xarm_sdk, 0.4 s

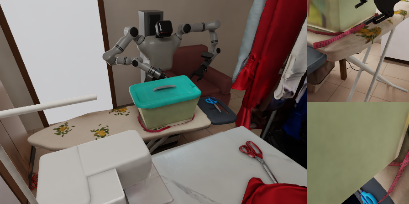R 384 -33 87, 61 67 -41, -54 -3 -84, 42. L 233 216 36, 33 -80 -50, -92 -38 0, 61. Camera 1328 -604 644, -78 32 -53, 38 92 0
right.set_servo_cartesian([384.2, -33.1, 87.5, -116.1, 20.2, -51.9])
right.set_gripper_position(574)
left.set_servo_cartesian([233.5, 216.2, 35.8, -179.9, -59.8, -67.7])
left.set_gripper_position(837)

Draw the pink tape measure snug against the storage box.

right.set_servo_cartesian([375.3, -86.9, 110.2, -114.7, 13.4, -38.9])
right.set_gripper_position(681)
left.set_servo_cartesian([233.7, 216.3, 35.9, -180.0, -59.8, -67.6])
left.set_gripper_position(850)
